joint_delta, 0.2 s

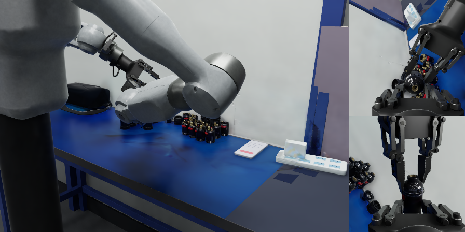R joints -37 45 -47 106 2 -27 44, 529 -57 182, 95 29 -11, 25 -51 83, 34. L joints -13 -44 72 -106 -6 16 11, 514 -31 201, 47 -68 -57, -64 19 -75, 39. Camera -461 -743 475, 79 52 -31, 55 -83 0

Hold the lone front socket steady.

R500500500500500500500486 L504500494500502501504490
